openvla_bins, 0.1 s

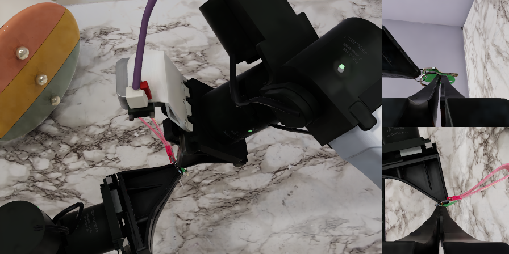R -11 34 518, -72 38 58, -10 -88 46, 2. L -22 64 555, 95 -28 14, 3 52 85, 4. Camera 754, -2 -38 -92

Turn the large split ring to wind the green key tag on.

128 128 128 128 128 128 0 128 128 128 140 121 127 0
